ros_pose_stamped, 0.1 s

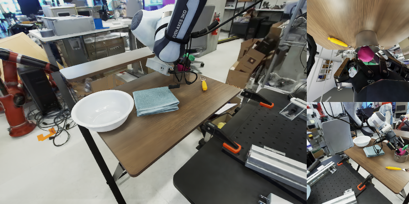R 664 -114 86, -1 -75 -66, 100 0 -2, 62. Camera 204 454 379, 63 -51 -58, -64 -77 -3
pose: {position: {x: 0.6640, y: -0.1139, z: 0.0858}, orientation: {x: 0.640, y: 0.649, z: -0.296, w: 0.284}}
gripper: {position: 0.0621}

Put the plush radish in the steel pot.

pose: {position: {x: 0.6672, y: -0.1148, z: 0.0785}, orientation: {x: 0.646, y: 0.646, z: -0.289, w: 0.285}}
gripper: {position: 0.0745}
